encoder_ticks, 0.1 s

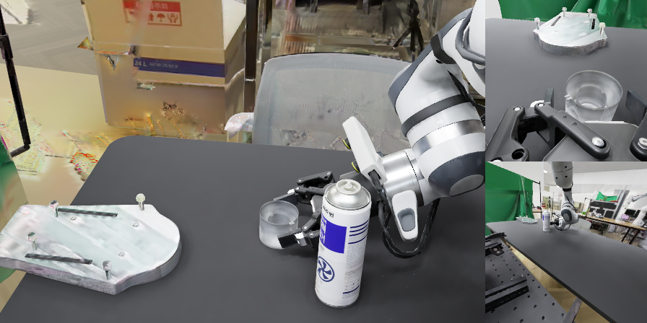R joints 5 64 5 -82 69 106 37, 590 330 30, -25 90 -36, 96 27 -2, 84. Camera -153 218 617, 82 18 -54, 22 -98 0
2110,2771,2110,1116,2831,3255,2466,84

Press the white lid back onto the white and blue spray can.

2109,2778,2115,1122,2838,3260,2451,84
